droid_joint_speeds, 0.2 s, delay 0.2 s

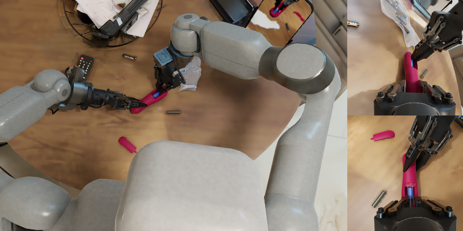R joints 25 79 -94 71 36 -2 -56, 420 73 28, -26 24 -93, 72 70 -2, 12. L joints 26 -30 44 -86 -81 27 35, 377 121 28, 12 -84 -53, -44 -52 73, 30. Camera 24 -21 1345, 24 3 -97, 12 -99 0

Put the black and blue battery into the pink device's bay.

[0.06, -0.10, 0.17, 0.10, -0.08, -0.09, -0.17, 0.86, 0.00, 0.00, 0.00, 0.00, 0.00, 0.00, 0.00, 1.00]
